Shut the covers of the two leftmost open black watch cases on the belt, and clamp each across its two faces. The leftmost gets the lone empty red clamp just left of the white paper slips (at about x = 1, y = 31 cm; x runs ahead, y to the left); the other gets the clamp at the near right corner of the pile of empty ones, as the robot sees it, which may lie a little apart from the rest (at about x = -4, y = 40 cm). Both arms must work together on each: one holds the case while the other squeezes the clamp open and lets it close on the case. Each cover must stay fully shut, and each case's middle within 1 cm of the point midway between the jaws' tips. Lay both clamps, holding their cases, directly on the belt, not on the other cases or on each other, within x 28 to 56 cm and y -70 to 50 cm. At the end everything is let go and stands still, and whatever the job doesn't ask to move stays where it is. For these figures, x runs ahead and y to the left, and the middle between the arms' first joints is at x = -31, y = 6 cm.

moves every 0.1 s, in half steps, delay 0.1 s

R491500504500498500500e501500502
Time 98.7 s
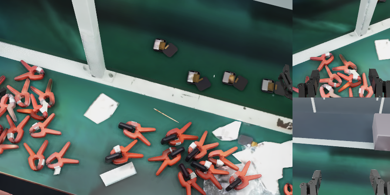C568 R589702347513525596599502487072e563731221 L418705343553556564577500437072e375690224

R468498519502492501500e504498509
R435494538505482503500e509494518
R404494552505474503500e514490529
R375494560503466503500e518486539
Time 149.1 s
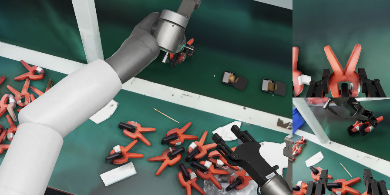C568 R546723318444521580580540545053e619676201 L526751386517593534590499457042e459677309

L499514504
L499516502
L498514501
L498512501
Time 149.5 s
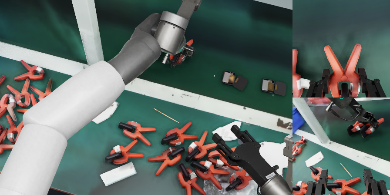C568 R546723318444521580580540545053e619676201 L526754387517593534590500457042e461677308

L501512502
L499512502e514494496
L498510501
L495502505
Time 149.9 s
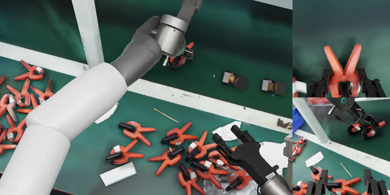C568 R546723318444521580580540545053e619676201 L527757386517593533590499457042e462678307

L499498504
L499496502
hold
hold
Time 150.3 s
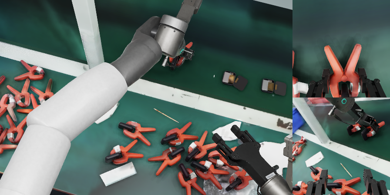C568 R546723318444521580580540545053e619676201 L526757387517593534590500456042e462677307

hold
hold
hold
hold
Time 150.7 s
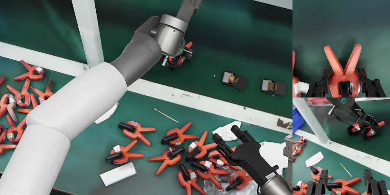C568 R546723318444521580580540545053e619676201 L526757387517593534590500457042e462677307

hold
L502500499500500500519
L502500499500500500519
L500500500500500500515
hold
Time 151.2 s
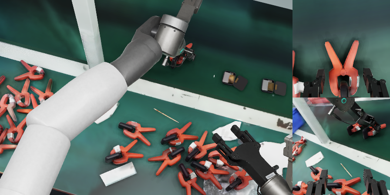C568 R546723318444521580580540545053e619676201 L526757387517593534590500457058e462677307

hold
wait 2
L496476493
L492454484
L494442479
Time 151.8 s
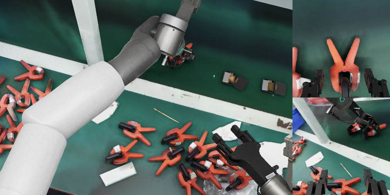C568 R546723318444521580580540545053e619676201 L525754386516593534590500457060e459677308

L495442474
L494444470
L491448467
L491452465
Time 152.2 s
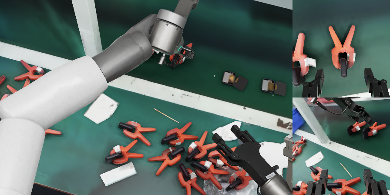C568 R546723318444521580580540545053e619676201 L523743380516593534590500457060e449674311

L490452463
L496472476
L500490494
hold
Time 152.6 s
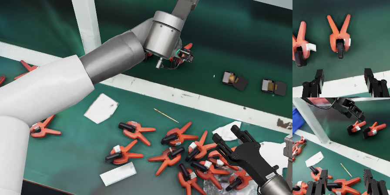C568 R546723318444521580580540545053e619676201 L522735375517593534590500457060e442672312

hold
hold
hold
hold
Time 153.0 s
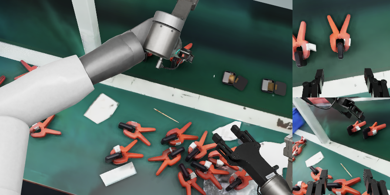C568 R546723318444521580580540545053e619676201 L522735375517593534590500457060e442672312

hold
hold
hold
hold
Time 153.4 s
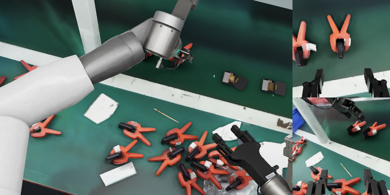C568 R546723318444521580580540545053e619676201 L522735375517593534590500457060e442672312

hold
hold
hold
hold
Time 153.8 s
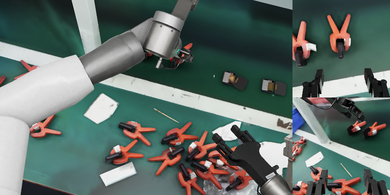C568 R546723318444521580580540545053e619676201 L522735375517593534590500457060e442672312

done
